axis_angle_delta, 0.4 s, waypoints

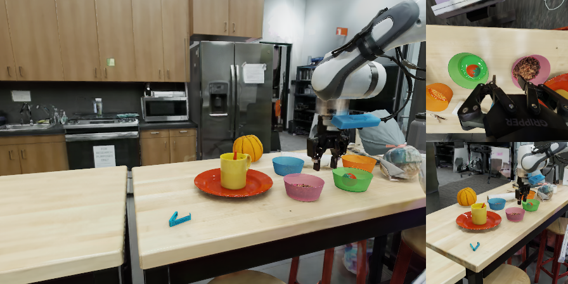R 362 -96 81, 1 0 -100, 29 96 1, 63. Camera -53 635 337, 79 -57 -22, -59 -81 -1

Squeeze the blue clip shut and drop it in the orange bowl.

position: 3.5 16.3 0.0; rotation: 0.00 0.04 -1.00 21.0; gripper: 6.2
